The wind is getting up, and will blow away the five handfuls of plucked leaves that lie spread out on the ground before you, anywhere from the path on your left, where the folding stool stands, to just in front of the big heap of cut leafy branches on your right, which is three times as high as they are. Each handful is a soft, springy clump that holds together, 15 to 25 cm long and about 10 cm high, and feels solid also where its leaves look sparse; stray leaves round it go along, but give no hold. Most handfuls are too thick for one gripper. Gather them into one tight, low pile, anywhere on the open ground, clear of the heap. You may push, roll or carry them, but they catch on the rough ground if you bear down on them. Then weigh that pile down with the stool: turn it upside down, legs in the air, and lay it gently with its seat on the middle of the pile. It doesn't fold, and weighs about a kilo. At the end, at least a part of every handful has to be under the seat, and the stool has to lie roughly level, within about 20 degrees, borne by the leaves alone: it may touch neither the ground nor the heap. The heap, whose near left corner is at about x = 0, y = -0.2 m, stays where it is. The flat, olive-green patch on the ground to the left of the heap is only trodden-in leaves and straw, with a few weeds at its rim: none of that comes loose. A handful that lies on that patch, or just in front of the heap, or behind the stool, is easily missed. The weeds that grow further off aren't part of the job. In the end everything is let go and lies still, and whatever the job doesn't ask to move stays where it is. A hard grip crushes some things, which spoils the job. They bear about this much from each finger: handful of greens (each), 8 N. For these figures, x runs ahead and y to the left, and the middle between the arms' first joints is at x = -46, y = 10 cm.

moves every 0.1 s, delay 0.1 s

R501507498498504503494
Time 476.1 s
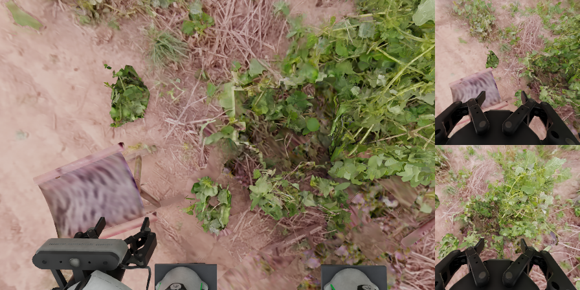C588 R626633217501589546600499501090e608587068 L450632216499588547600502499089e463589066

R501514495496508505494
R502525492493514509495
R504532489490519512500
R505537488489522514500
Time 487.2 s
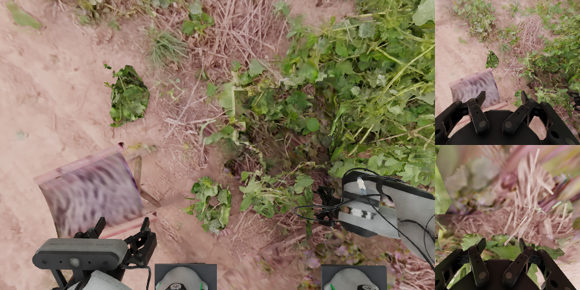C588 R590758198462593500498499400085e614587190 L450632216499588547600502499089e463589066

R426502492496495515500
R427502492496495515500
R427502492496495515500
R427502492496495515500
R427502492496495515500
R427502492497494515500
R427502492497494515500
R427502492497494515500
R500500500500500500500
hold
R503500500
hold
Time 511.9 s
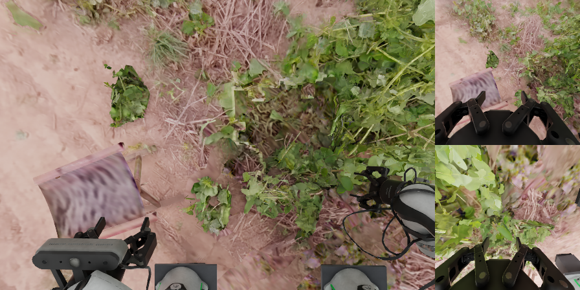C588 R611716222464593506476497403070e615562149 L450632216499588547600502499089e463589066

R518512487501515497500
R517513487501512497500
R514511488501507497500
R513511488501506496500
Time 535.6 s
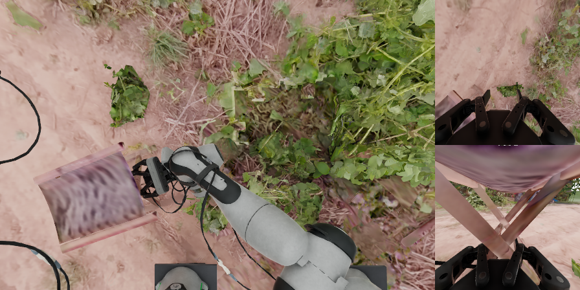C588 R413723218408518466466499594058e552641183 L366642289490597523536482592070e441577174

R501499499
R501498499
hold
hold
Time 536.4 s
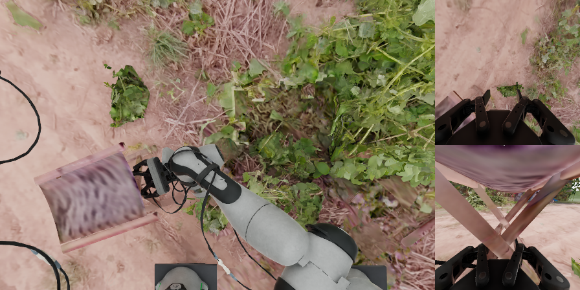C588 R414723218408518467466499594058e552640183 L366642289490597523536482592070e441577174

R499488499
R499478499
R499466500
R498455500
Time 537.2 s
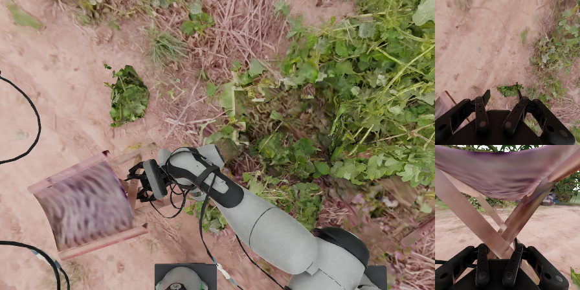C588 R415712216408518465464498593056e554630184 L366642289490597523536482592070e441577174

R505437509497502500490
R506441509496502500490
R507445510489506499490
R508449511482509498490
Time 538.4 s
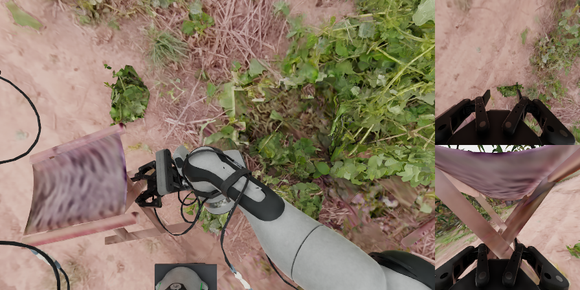C588 R429683221404516477486543589056e568599183 L366642289490597523536482592070e441577174

R520445521474516498490
R520446522474516499490
R522446523473515501490
R523445524473515503490
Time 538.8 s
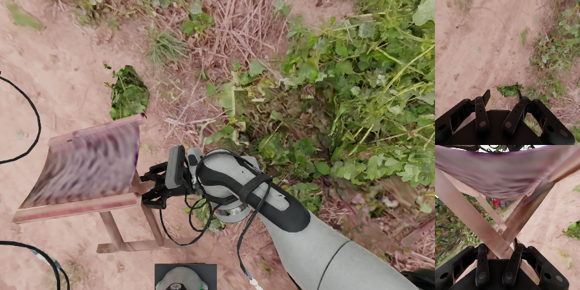C588 R436675223403517485499565576056e575590179 L366642289490597523536482592070e441577174

R524445525473515504490
R525444526474515505490
R525443526474514506490
R525441526474514507490
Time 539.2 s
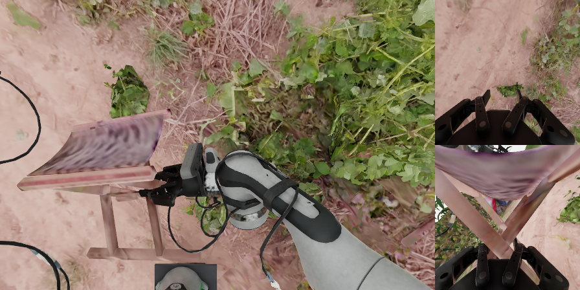C588 R446668227401516494510582556056e582582176 L366642289490597523536482592070e441577174

R525440526474514508490
R526440526474514508490
R527440526475514508490
R527440526475514508490
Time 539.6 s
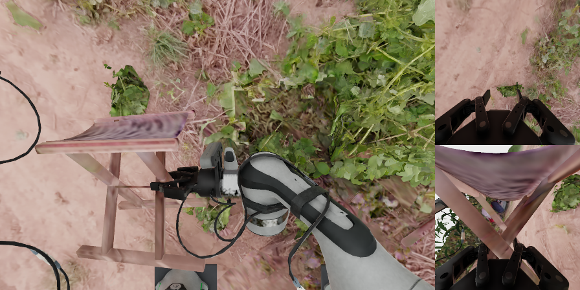C588 R456662231401515502515594532055e588576170 L366642289490597523536482592070e441577174

R527439526475514509460
R528438527475513510460
R530438528476513512460
R532437529476513513490
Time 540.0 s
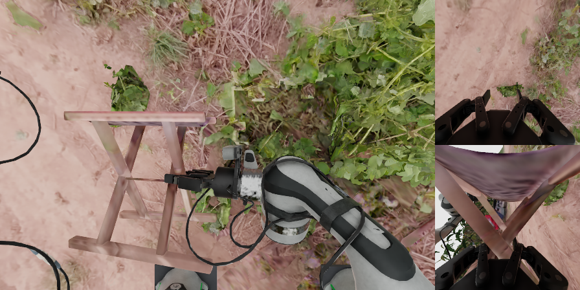C588 R466656235402516510516599504054e593570163 L366642289490597523536482592070e441577174

R534438530477513514490
R535438530477513515490
R534438530478513515490 L503513506500500499500
R533438530479512515490 L506527512500501497500
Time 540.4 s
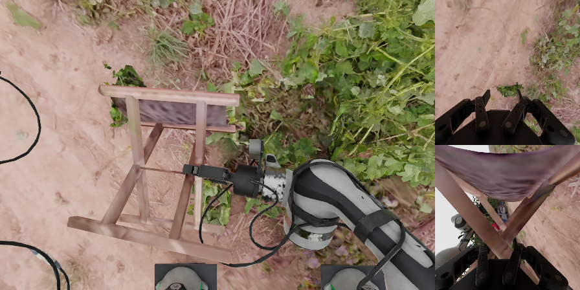C588 R478651239403514517510597478054e597566156 L366642289490597523536482592070e441578175

R523441527484510514490 L507529513501501496500
R519442526487509514490 L509537518501502495500
R517443525488508514490 L511540522502502493500
R518443526487508514490 L512543525503502492500
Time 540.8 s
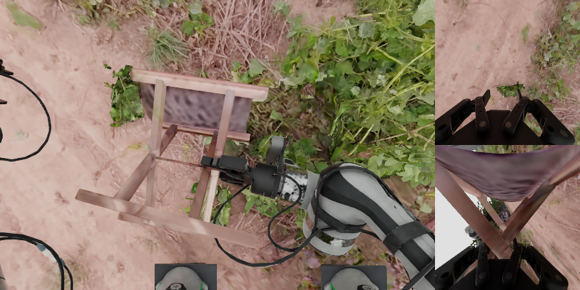C588 R488647243404513524502591459054e600563150 L368651291491597522537483591070e441579177

R514445525490507512490 L509534522503502492500
R515444526491508512490 L508535522503502492500
R516443526490508513490 L508535523504502492500
R519442527488509513490 L509538526504502491500
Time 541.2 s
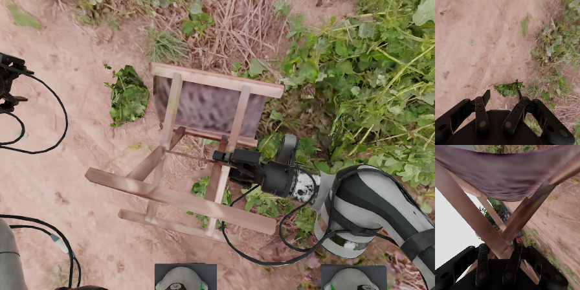C588 R495645245405513527496585448054e602562146 L371663295496598522538481591070e440583181

R515443525491508513490 L507531524504501492500
R517442526491508513490 L507534524504501492500
R518442526491508514490 L506536525504501491500
R521441527489508515490 L507540526504502491500
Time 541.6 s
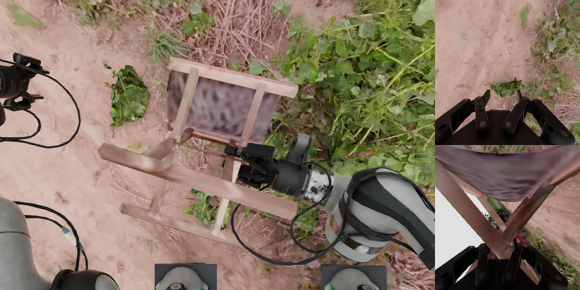C588 R501643248406513532490578438054e603561143 L374674299501597522538479590070e438588185

R517443526492507514490 L505533524504502492500
R519443526492507514490 L504535524504501492500
R521442527491507515490 L505536524504500493500
R525441528490507516490 L506540525505499492500
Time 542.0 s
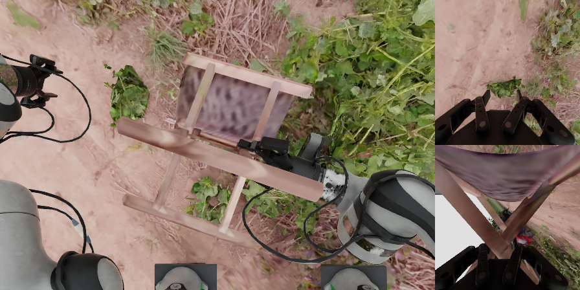C588 R508641251407512536482569430054e604561140 L376685303506597522539477589070e435594189

R520443526492506515490 L505533522505499493500
R522443526492506515490 L504536521505499493500
R523444525492506516490 L503538521504499493500
R526443526490506516490 L504541521504498493500
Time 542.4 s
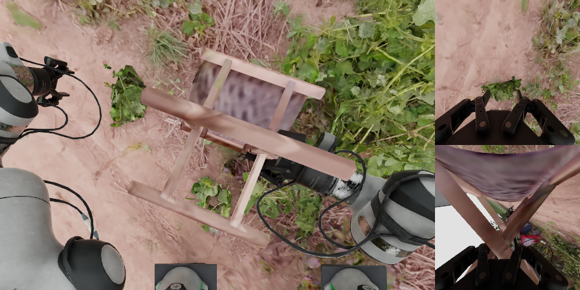C588 R515638254409510540473559424054e605560137 L378696306509597523538475589070e433600192

R521445524493505515490 L503534520505498494500
R523444525493505515490 L503536520505498493500
R524444524492505515490 L503538520505499493500
R528444525490505516490 L503542520505499492500
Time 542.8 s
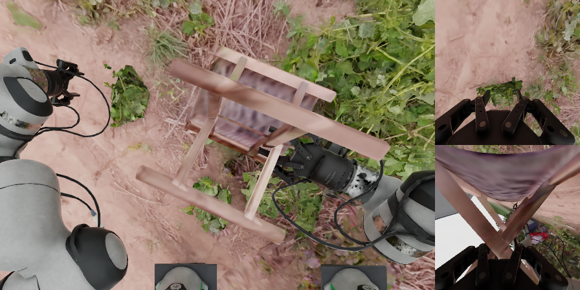C588 R523636257411508544464547419054e606560136 L380708308512596524536473589070e432607195

R523445523493504514490 L502535519505499493500
R528444525491505515490 L502537519505498493500
R533444526489506516490 L502538520505498493500
R530445525490505515490 L502531518505498494500
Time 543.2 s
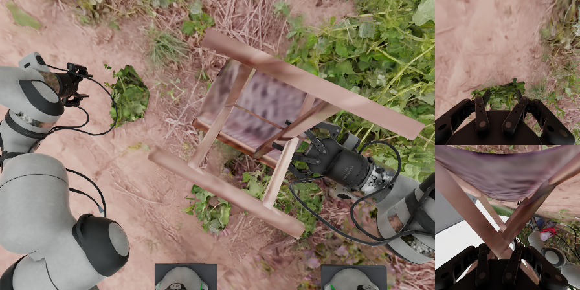C588 R531634261413507549456534417054e607560134 L381720310515596525535472589070e430614198

R532444525490505515490 L501521517505498494500
R530445524491505515490 L499510514505498495500
R527445523492504515490 L499501513505499495500
R523446521493503514490 L499496511504499496500
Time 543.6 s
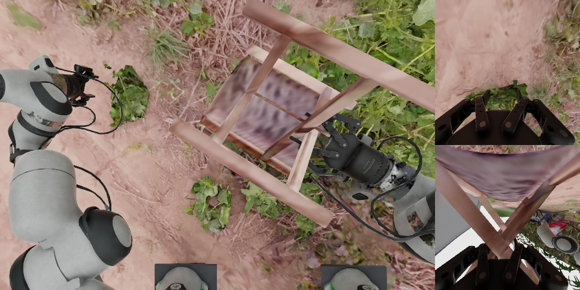C588 R541632265415507553449519416054e608560133 L381727312516595525534471589070e428620199

R516448518497502512490 L500496510504499496500
R513449518498502511490 L501498509504499495500
R512450517498502510490 L501500507503499496500
R512450517498502510490 L500502504502499497500
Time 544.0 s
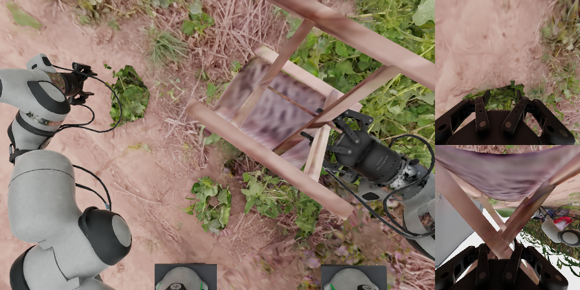C588 R546631266417506555446511417054e609560132 L381726314517594528533467589070e428621199

R512450517498502510490 L501502502
R512450518499502510490 L502501500
R512450518499502509490 L503499500
R512450518499502509490 L502498499
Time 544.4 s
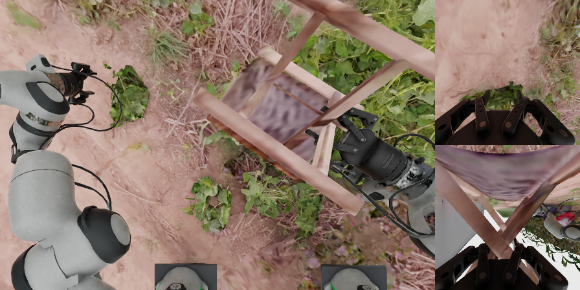C588 R548630267418506556444505417053e609560131 L381727315519594530531465588070e427623199

R510451517500501509490 L501498499
R507451516501501508490 L501499498
R505451515502501507490 L500499498
R504451515502500507490 L500500498
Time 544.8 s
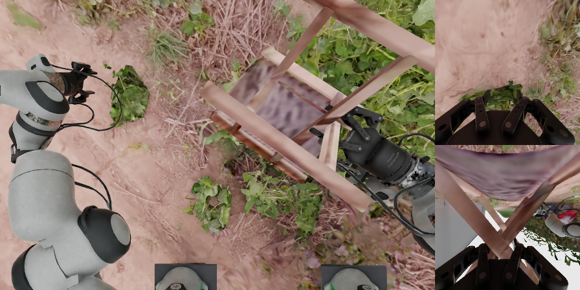C588 R550630268418506557443502418053e609560131 L381727315519593530532465588070e427623199

R503452515502500507490 L500500498
R504452515502500507490 L500500498
R503455514503501507490 L500500498
R501466511502500505490 L500500498
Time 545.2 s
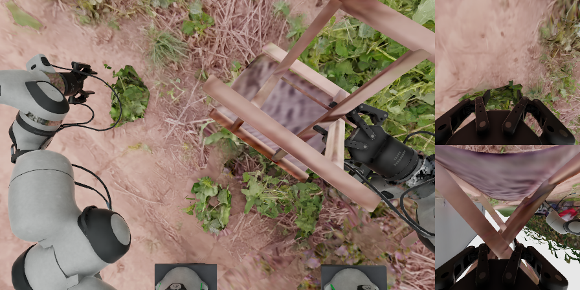C588 R551624269418504557443502418053e609560130 L381727315519593530532465588070e427623199

R499482507501500503490 L500500498
R497497503 L500500498
R497507501 L500500498
R497509501 L500500498
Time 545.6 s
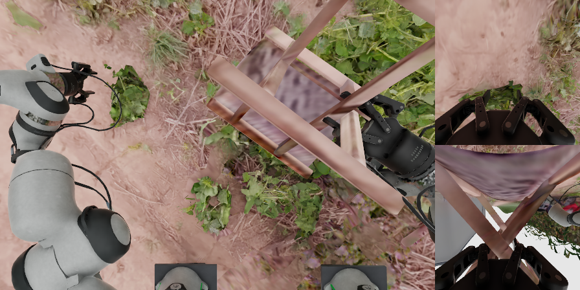C588 R551616271418499557443501418053e610560129 L381727315519593530532465588070e427623199

R498509501 L500500498
R500507502
R501505502
R501502502
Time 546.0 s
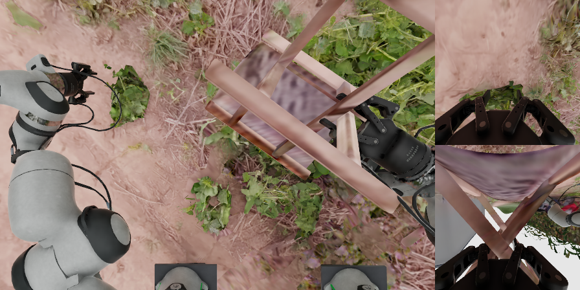C588 R551618271418500557443500418053e610560129 L381727315519594530532465588070e427623199

L501498499
R500498501 L501498500
R499498501 L501498500
R500498501
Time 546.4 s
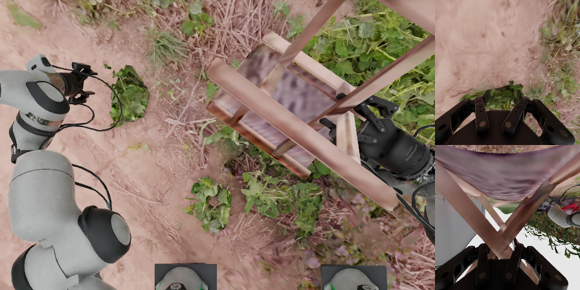C588 R551619271418500557443500418053e610560130 L381727315519594529532466588070e427623199

R500498501
R500498501
R500498501
R500498501
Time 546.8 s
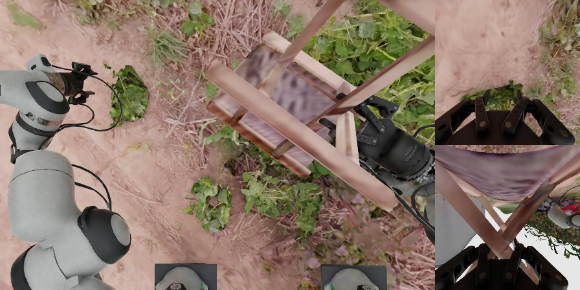C588 R551618271418500557443501418053e610560130 L382726314519594529532466588070e427622199

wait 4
L502515501
L505530501500499499500
L505531502
L505541506501498500500
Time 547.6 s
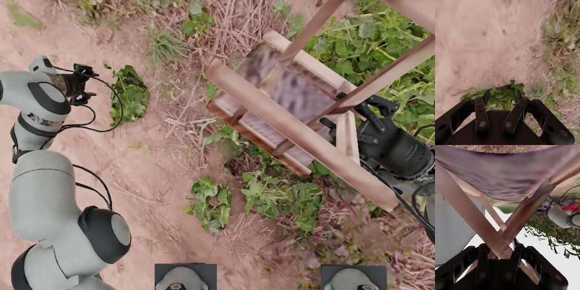C588 R551618272418500557443501418053e610560130 L383729313520594528532467589070e427623200

L506546509502497500500
L506548512502496500500
L506550513502496499500
L505550515503496499500
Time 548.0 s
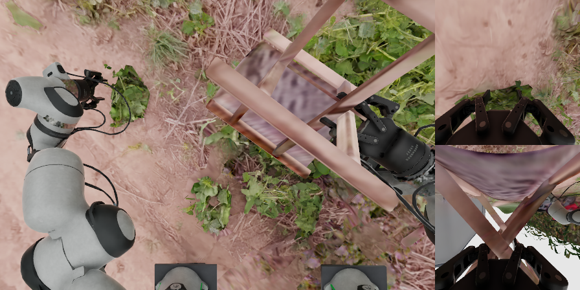C588 R551618272418500557443501418053e610560130 L385741312520594526531469590070e428628201

L502546516503496499500
L500543516504497500500
L498534516504497500500
L497526515504498500500
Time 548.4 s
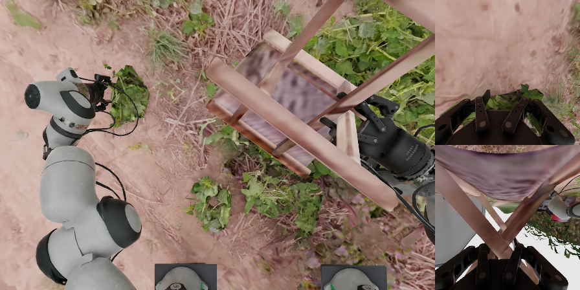C588 R551618272418500557443501418053e610560130 L387753312520595526529469591070e428637202

L503516513504498500500
L508508510504498499500
L515503507503499499500
L520501504502500498500
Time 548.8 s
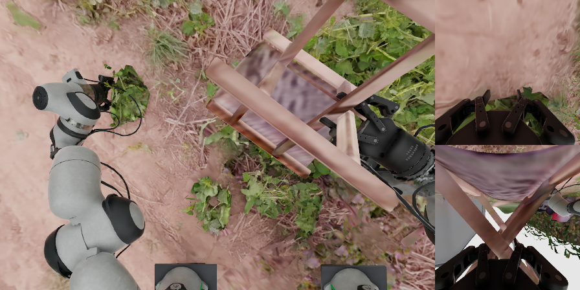C588 R551618272418500557443501418053e610560130 L388758313520594527529468590070e428642202

L524500500501506498500
L525497499501512497500
L528495496501518497500
L531495493500523496500
